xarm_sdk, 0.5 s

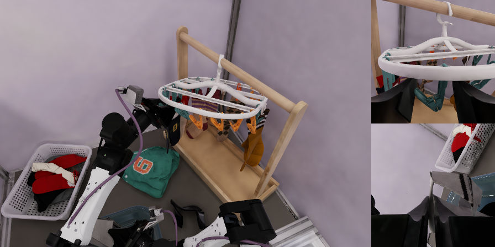R 198 106 233, 88 47 8, 30 -42 -86, 4. L 411 -172 496, 40 -87 28, -91 -35 21, 50. Camera -121 -16 1013, 62 -24 -74, -38 -93 -1
right.set_servo_cartesian([198.0, 106.1, 233.4, -84.8, -30.5, -64.6])
right.set_gripper_position(42)
left.set_servo_cartesian([410.9, -172.1, 495.5, 36.2, -69.3, 76.7])
left.set_gripper_position(492)

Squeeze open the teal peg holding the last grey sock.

right.set_servo_cartesian([196.3, 106.9, 145.7, -106.6, -30.5, -62.0])
right.set_gripper_position(0)
left.set_servo_cartesian([409.9, -170.4, 498.5, 34.9, -69.1, 78.1])
left.set_gripper_position(493)
